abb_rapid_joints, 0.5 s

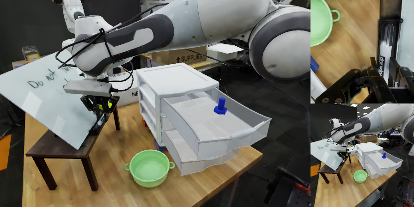R joints 21 53 -3 -56 4 112 68, 747 273 226, 5 5 -100, 78 63 7, 28. Camera 204 510 594, 63 -60 -49, -70 -71 -4
MoveAbsJ [21.0,52.8,-2.5,-55.8,4.2,111.8,68.1], vmax, fine, tool0;
g_MoveTo 27.6;

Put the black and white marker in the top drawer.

MoveAbsJ [20.9,53.8,-2.4,-55.0,4.3,113.0,68.0], vmax, fine, tool0;
g_MoveTo 27.7;
